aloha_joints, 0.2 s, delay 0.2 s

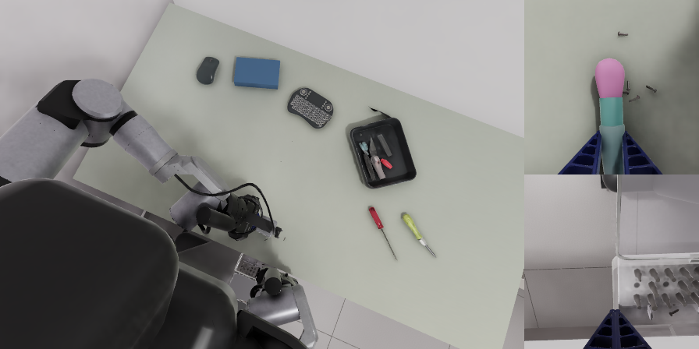R joints 32 -43 32 -134 -7 71 130, 58 -238 -41, 0 0 -100, 0 100 0, 2. L joints -72 22 -97 -108 42 48 62, 175 -128 22, -1 -49 -87, -100 1 1, 18. Camera 185 -142 885, 15 7 -99, 39 -92 0
[-1.264, 0.384, -1.696, -1.881, 0.726, 0.841, 1.080, 0.18, 0.554, -0.759, 0.556, -2.331, -0.124, 1.241, 2.267, 0.02]

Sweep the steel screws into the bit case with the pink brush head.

[-1.270, 0.392, -1.694, -1.861, 0.742, 0.816, 1.101, 0.00, 0.553, -0.759, 0.556, -2.331, -0.125, 1.241, 2.267, 0.00]
